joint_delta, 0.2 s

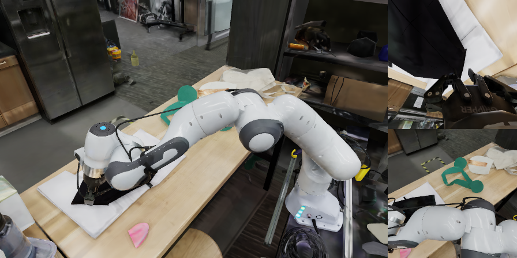R joints 36 47 -7 -71 5 138 -1, 713 433 53, 28 16 -95, -49 87 1, 40. Camera 132 776 838, 34 -70 -63, -90 -44 1

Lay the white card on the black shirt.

R495498505498505502491499
